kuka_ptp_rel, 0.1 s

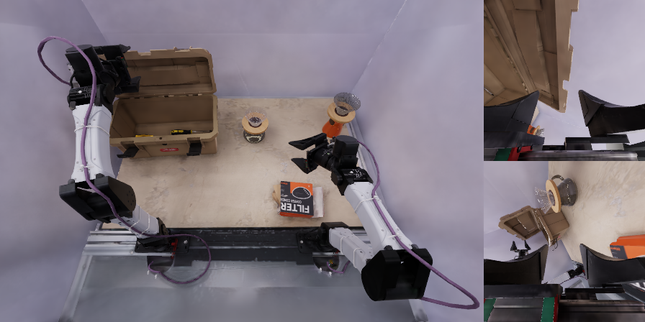R joints 2 56 38 -15 -25 75, 296 -190 191, 74 45 -51, -44 -26 -86, 70. L joints 13 94 104 -29 5 -89, 496 370 408, 94 13 -32, 31 4 95, 85. Camera -110 11 854, 48 -1 -88, 0 -100 1

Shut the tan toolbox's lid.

R: GRIP(70.6)
L: PTP_REL {A1 -0.06, A2 0.04, A3 0.18, A4 -0.13, A5 -0.09, A6 -0.06}
L: GRIP(86.7)
